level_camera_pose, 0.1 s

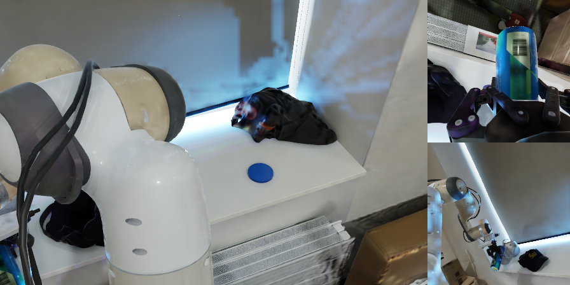R -477 801 509, 0 100 -8, -79 -5 -61, 73. Camera 907, 0 66 75, 100 0 0
R381700377500600492421495439073

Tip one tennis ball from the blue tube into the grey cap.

R384700377505600493419500441055
